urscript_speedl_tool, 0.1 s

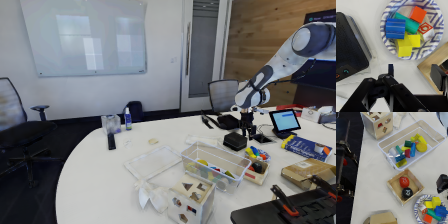R 496 515 967, 16 98 -8, 18 -11 -98, 60. Camera 662, 1 35 94, 100 -1 0

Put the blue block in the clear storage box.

speedl(in_tool([0.092, -0.008, 0.021, 0.01, 0.05, 0.10]), a=5)
rq_move(84)
